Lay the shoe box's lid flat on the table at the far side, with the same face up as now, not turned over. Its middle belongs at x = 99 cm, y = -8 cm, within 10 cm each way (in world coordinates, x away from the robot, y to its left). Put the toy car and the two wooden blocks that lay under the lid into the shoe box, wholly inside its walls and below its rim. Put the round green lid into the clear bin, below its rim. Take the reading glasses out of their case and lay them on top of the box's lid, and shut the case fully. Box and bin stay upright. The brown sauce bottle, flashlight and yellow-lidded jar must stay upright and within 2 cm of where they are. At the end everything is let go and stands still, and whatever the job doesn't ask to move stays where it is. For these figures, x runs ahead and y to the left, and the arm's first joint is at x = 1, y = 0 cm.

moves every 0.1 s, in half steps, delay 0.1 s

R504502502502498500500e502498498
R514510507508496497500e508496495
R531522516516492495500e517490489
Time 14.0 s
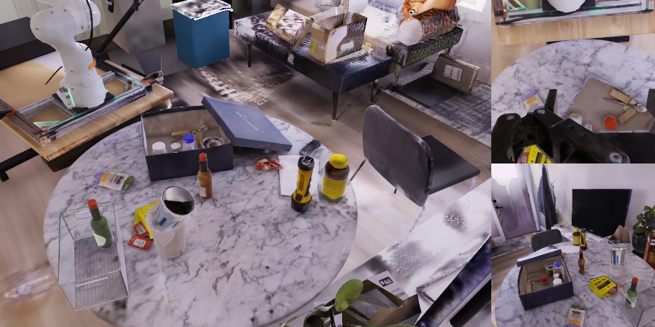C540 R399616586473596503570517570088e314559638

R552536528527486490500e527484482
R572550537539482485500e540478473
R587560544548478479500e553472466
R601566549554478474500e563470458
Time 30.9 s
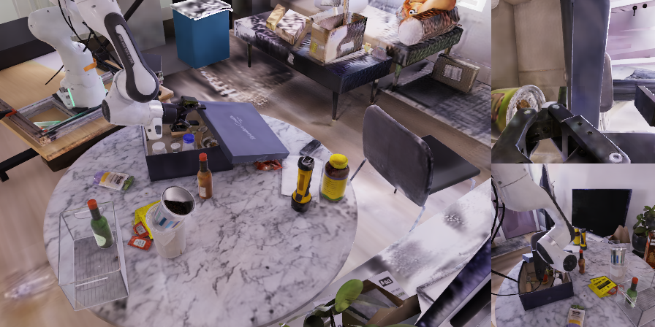C540 R464697556578537550541409503070e373569568

R525526514500500496493
R527522512
R523518510
R524518508
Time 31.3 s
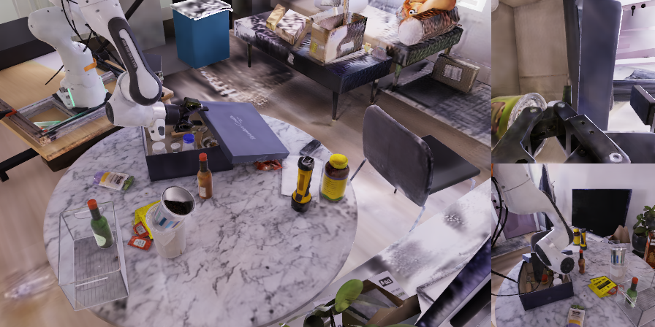C540 R466699558579536550541409503063e374571567

R524518508
R526518508
R525518510
R526518508
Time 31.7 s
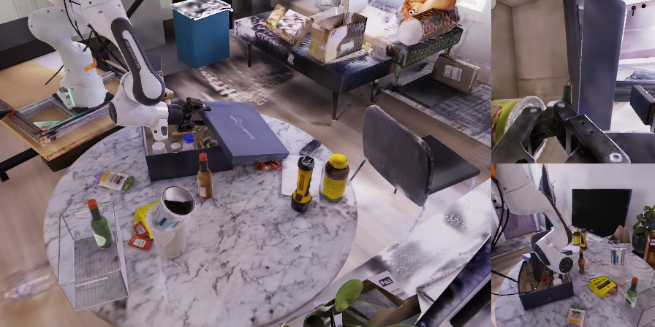C540 R468700559579537550540409503063e375571567

R520516505
R516514501
R512512501
R512512499
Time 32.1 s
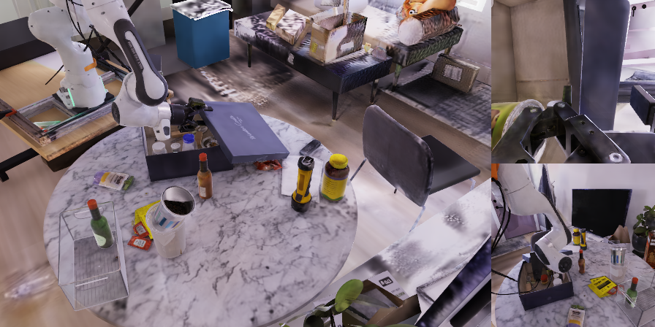C540 R469701560579537550541409503063e376572567

R510510499502500498460
R510510499502500498460
R510510501502500498460
R506508498502500498460
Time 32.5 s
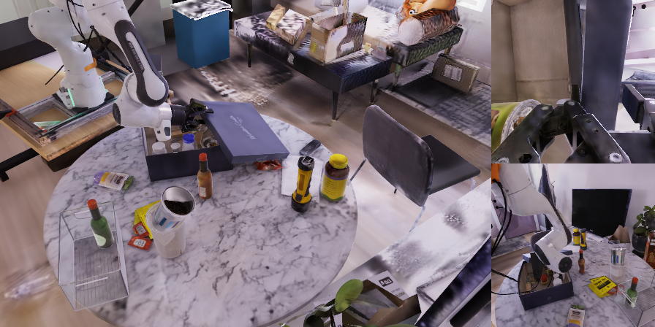C540 R470702560579536550540409503037e377573566

R504504498500500500463
R500500496500500500470
R496498496500500500471
R496498498500500500471
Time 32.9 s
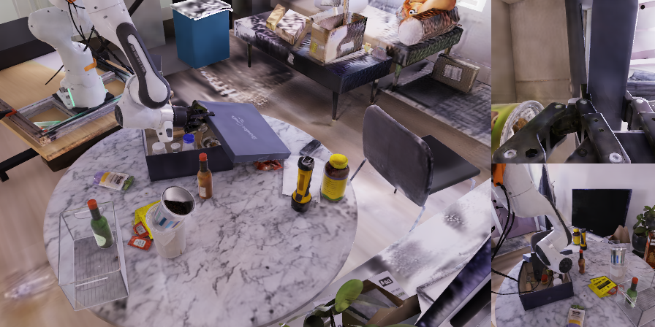C540 R471702560579536550540408503030e377574565

R496498498
R496498500
R496498502
R498498504
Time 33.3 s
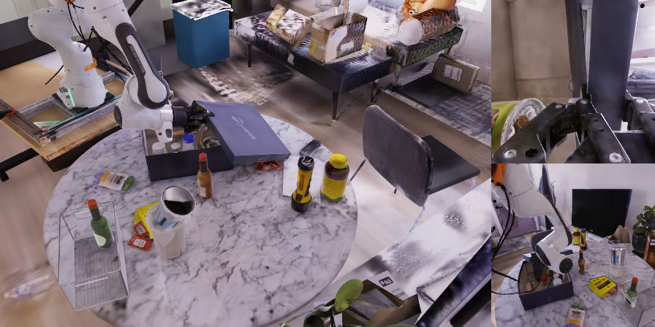C540 R470702560579536550540408503029e377573565

R498498504
R498498504
R498498504
R498498504
R498498504
R498498504
R498498504
R496498504
R496498502
R496498502
R496498502
R496498502
R496498502
R496478502
R496460502
R496430502498500500490
R498406500496502500490
R500386500492504499490
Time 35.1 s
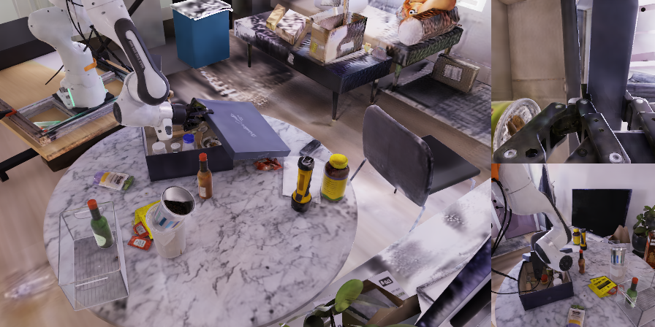C540 R470697560578536550539408505029e374570569

R500374500490504499490
R502370502488504501490
R504372502488504501490
R510372501488504501490
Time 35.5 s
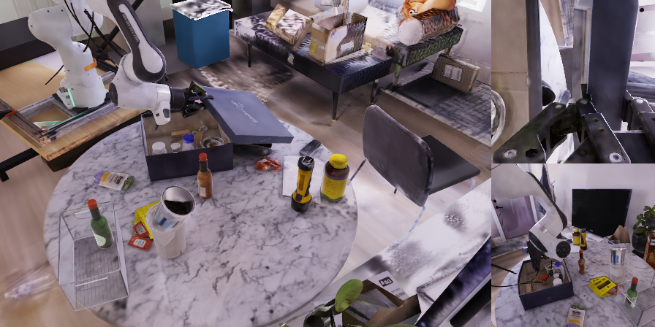C540 R471680559579538548538408511029e368561579

R512372501488504501490
R516374501490504501490
R518374501490504501490
R518382501490504501490
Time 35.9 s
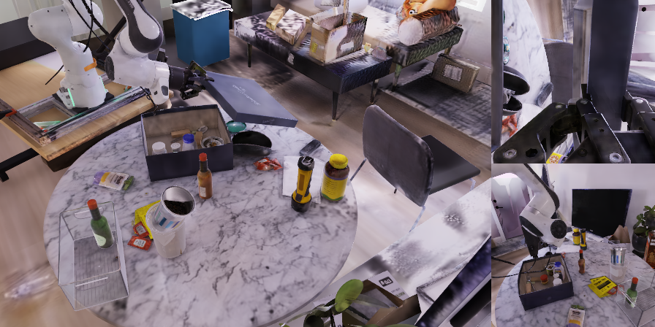C540 R473662558579541545537409518029e360554591

R520390501492504501490
R516424503496504502490
R512454505
R510480505
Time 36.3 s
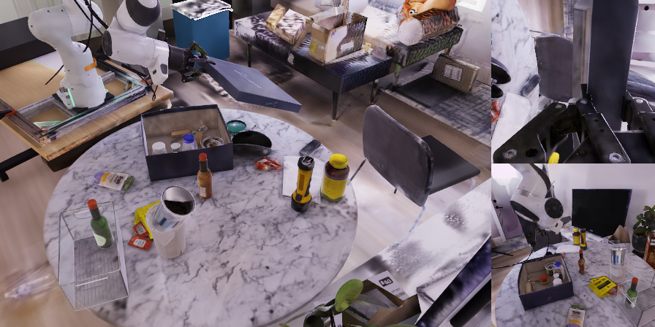C540 R474649558579544542537410523029e355551599

R510494503
R510496503
R512494501
R512492501
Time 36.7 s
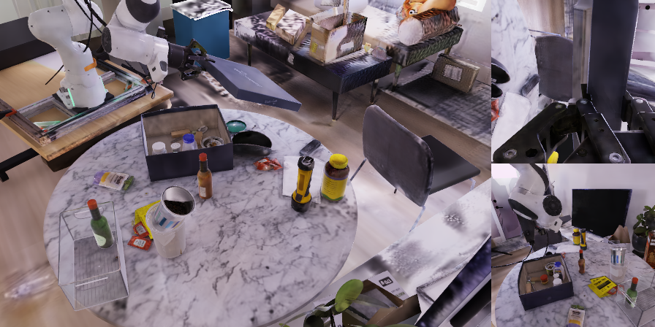C540 R474649558579544542538410522029e354551600

R510492499
R508492497
R509492493
R507492492
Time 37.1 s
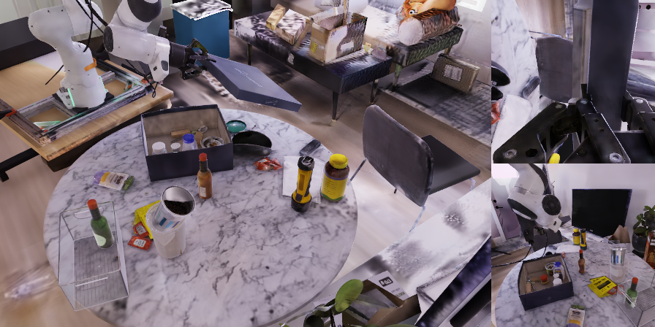C540 R475649559579544542539410521029e354551600

R504494494
R504498496
hold
hold
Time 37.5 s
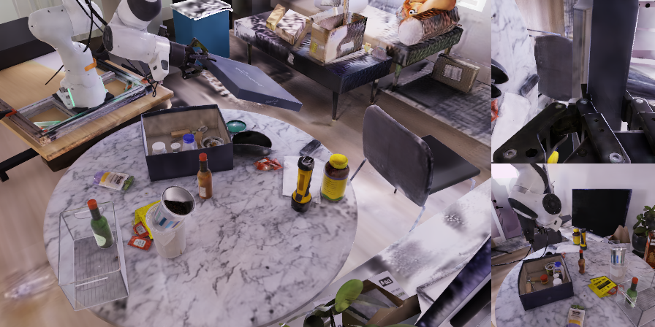C540 R475648558579544542539410521029e354551600

hold
hold
hold
hold
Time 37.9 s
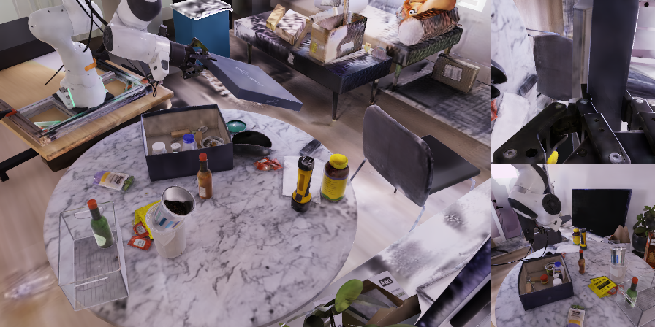C540 R475648558580544542538410520029e354551600

R490502471500508500490
R480502442500516502490
R480502440500516502490
R475502430500520504490
R471500422502524504490
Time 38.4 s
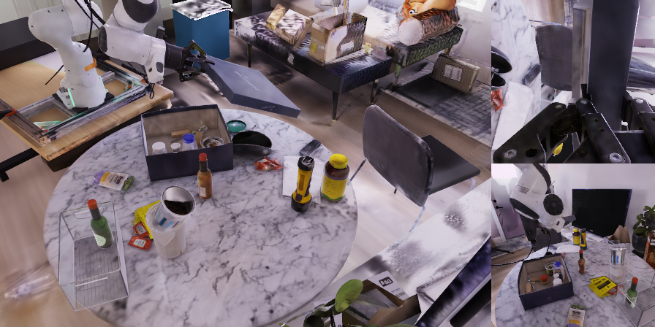C540 R473648550582544536540410518029e354551599

R468500412502528506490
R475498430502522504490
R475496428502522504490
R475496424502524504490
